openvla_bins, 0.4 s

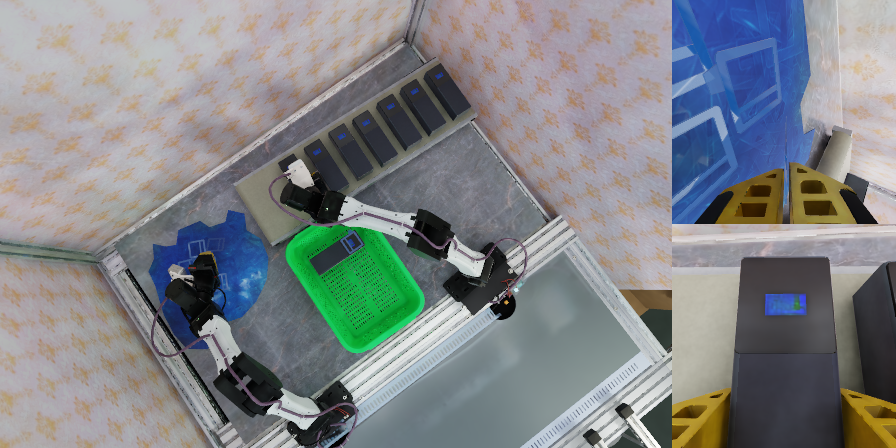R -98 -114 1368, -32 -43 85, 85 -53 5, 55. L -369 91 1379, -3 -75 66, -3 -66 -75, 1. Camera 1424, 0 -13 -99

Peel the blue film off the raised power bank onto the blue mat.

128 128 128 128 128 127 37 128 128 128 128 128 128 0
